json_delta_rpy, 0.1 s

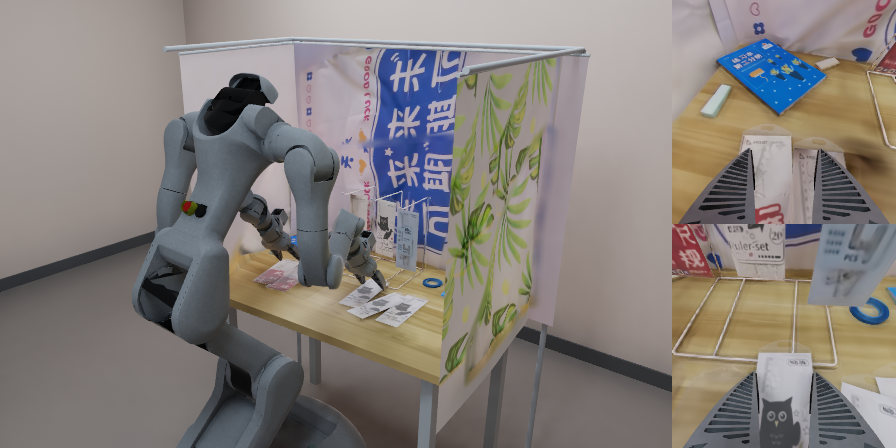R 506 -42 18, 61 10 -79, 15 -99 0, 70. L 445 296 38, 62 12 -78, 27 -96 6, 82. Camera -992 -1146 915, 72 61 -34, 65 -76 0

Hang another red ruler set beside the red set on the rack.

{"right": {"position": {"x": -2.2, "y": 0.3, "z": 10.8}, "rotation": {"roll": 0.4, "pitch": -1.8, "yaw": 0.1}, "grip": 0.53}}
